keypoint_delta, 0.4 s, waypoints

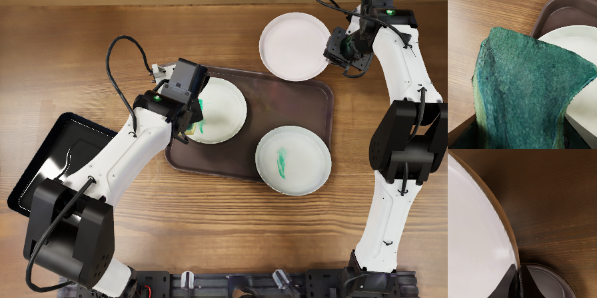R 263 818 507, -24 92 29, 89 33 -30, 3. L -107 784 355, -11 88 47, 96 -3 28, 52. Camera 904, 0 95 31, 100 0 0

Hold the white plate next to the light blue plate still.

R472497503518499515503498506 L500500500461501489539499511
